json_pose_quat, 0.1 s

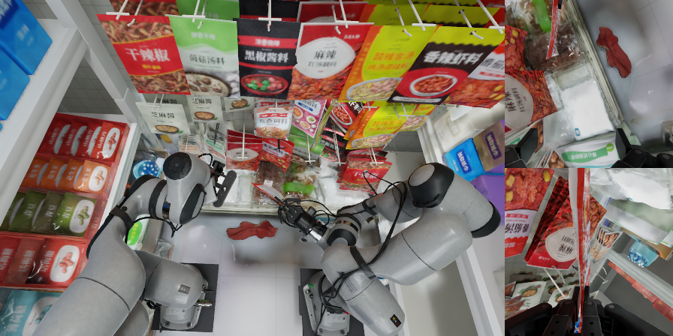R 329 -72 270, 58 81 13, -68 56 -46, 6. L 327 162 411, 27 -12 -95, -87 40 -30, 90. Camera -37 23 1277, 45 1 -89, 4 -100 1
{"right": {"position": [0.329, -0.072, 0.270], "rotation": [0.732, -0.434, 0.497, 0.172], "gripper": 0.006}, "left": {"position": [0.327, 0.162, 0.411], "rotation": [0.082, -0.532, 0.833, -0.127], "gripper": 0.090}}

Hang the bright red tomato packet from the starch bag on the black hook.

{"right": {"position": [0.351, -0.098, 0.303], "rotation": [0.738, -0.376, 0.519, 0.209], "gripper": 0.000}, "left": {"position": [0.326, 0.162, 0.411]}}
